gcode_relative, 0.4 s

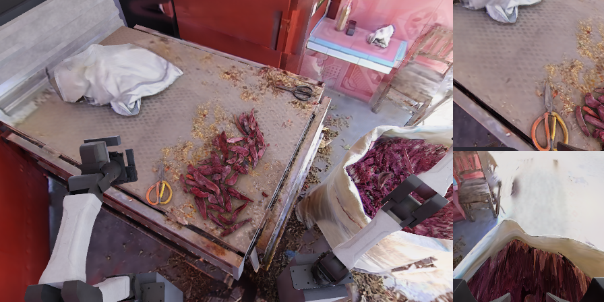R 290 -824 249, 37 -74 -57, -90 -44 -1, 44. L 337 306 215, 72 -1 -69, 0 -100 2, 73. Camera -127 -5 971, 57 -4 -82, -10 -99 -3

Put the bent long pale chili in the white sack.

M2
